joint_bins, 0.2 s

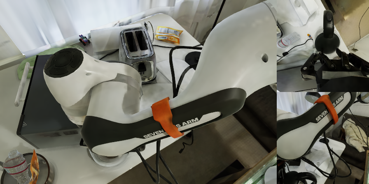R joints 26 32 25 -92 -15 123 4, 471 505 197, -1 3 -100, -79 61 2, 55. Camera 236 495 768, 45 -29 -85, -52 -85 1

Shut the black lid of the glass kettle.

128 127 128 127 126 129 130 167
